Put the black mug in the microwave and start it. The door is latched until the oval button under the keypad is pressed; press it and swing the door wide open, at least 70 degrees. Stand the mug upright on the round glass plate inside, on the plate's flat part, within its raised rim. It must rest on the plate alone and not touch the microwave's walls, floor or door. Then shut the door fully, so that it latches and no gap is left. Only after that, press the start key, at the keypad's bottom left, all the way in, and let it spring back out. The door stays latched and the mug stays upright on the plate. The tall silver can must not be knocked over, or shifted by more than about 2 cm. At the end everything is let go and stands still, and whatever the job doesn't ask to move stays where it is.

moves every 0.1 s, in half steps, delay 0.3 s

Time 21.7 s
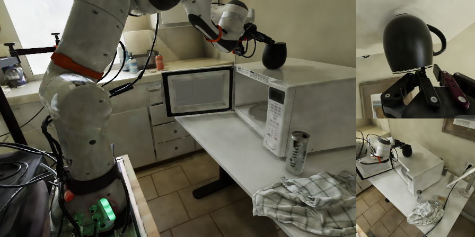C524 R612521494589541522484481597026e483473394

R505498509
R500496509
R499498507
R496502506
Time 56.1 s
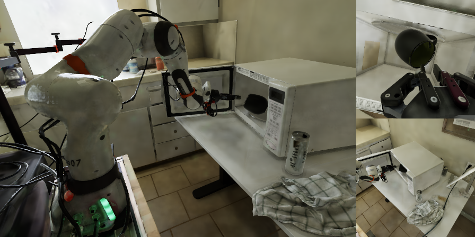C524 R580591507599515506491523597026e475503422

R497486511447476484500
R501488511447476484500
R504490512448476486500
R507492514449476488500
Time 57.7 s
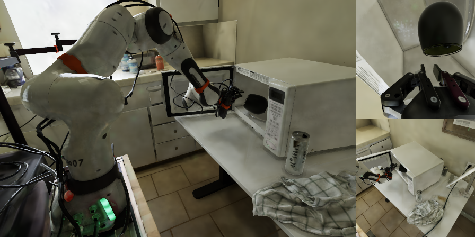C524 R584586507593504538483593532026e472498421

R500498518473488496500
R497500520484492499500
R495502521489492501500
R495502521491494500500
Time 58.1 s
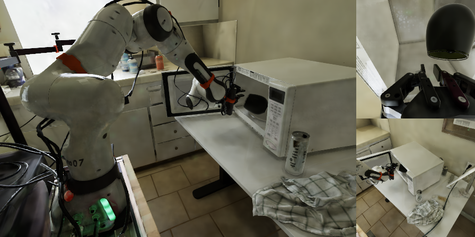C524 R586585507589508545488599508026e472496421

R496502518491494500500
R499500516494496501500
R500498513
R503498510
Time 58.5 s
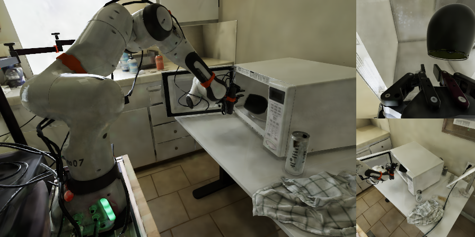C524 R586586507588509546488599505026e472496421

R505500504
R504502503
R503504501
R502506499
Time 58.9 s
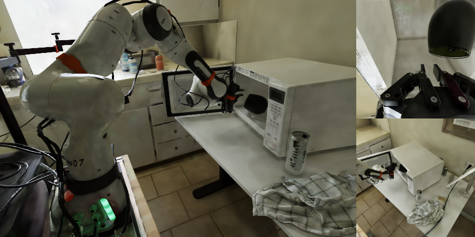C524 R585585509587510547487599501026e472496421

R502506499
R502506499
R502506499
R502504499
R503504501
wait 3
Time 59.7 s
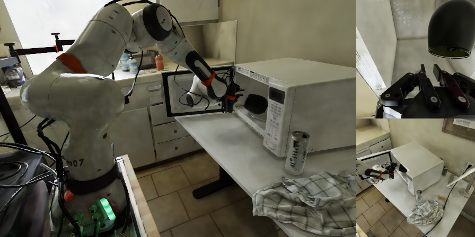C524 R585585509587511547487599501026e472496421

hold
hold
hold
hold
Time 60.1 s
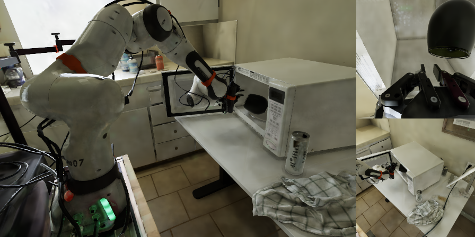C524 R586586509587510547488599501026e472496421

R507502496
R514502493
R522504491502500504500
R526506489
R523506493
R522506495
R517506498
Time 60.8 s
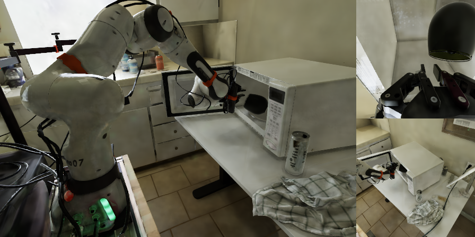C524 R587586508588510547488599501026e473497421

R513506500
R512506501
R512506501
R512506501
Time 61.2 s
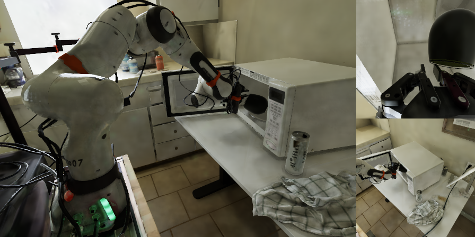C524 R592586506588511547487599502026e475498420

R511506499
R509504500
R507504501e496510506
R507504501e495510507
